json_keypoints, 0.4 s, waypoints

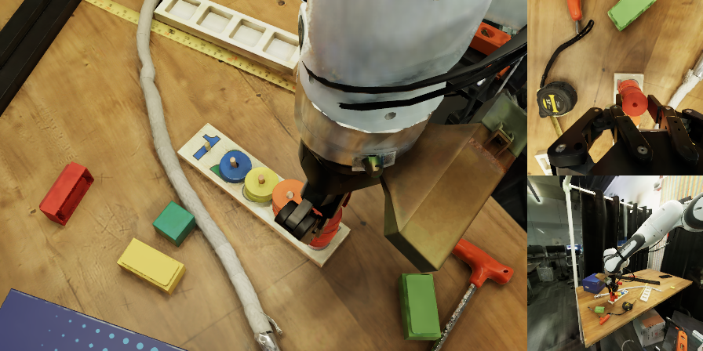R 574 116 81, 0 0 -100, 100 3 0, 35. Camera 763 201 546, -34 -30 -89, -66 75 0
{"arm": {"points": [574.1, 115.9, 201.1, 546.4, 115.2, 81.1, 601.9, 116.7, 81.1]}}

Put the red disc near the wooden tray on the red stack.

{"arm": {"points": [572.9, 116.0, 197.2, 550.3, 115.4, 77.2, 595.2, 116.6, 77.2]}}
